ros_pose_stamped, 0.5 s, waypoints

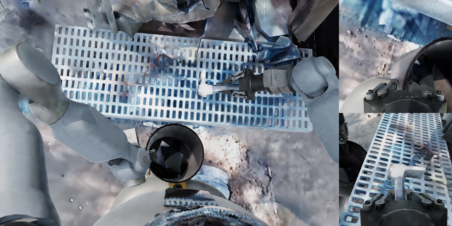R 445 -106 718, 7 68 -73, 97 14 22, 21. L 226 111 561, 16 -8 -98, 30 -95 12, 17. Camera 115 27 1706, 23 2 -97, 8 -100 0
right_pose: {position: {x: 0.4449, y: -0.1059, z: 0.7182}, orientation: {x: -0.580, y: -0.728, z: -0.309, w: 0.195}}
right_gripper: {position: 0.0205}
left_pose: {position: {x: 0.2258, y: 0.1115, z: 0.5611}, orientation: {x: 0.984, y: 0.156, z: 0.072, w: 0.052}}
left_gripper: {position: 0.0166}

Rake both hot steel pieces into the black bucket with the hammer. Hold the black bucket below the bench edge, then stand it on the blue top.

right_pose: {position: {x: 0.4365, y: -0.1412, z: 0.6876}, orientation: {x: -0.664, y: -0.625, z: -0.313, w: 0.266}}
right_gripper: {position: 0.0002}
left_pose: {position: {x: 0.2085, y: 0.1586, z: 0.6212}, orientation: {x: 0.981, y: 0.165, z: 0.082, w: 0.060}}
left_gripper: {position: 0.0000}
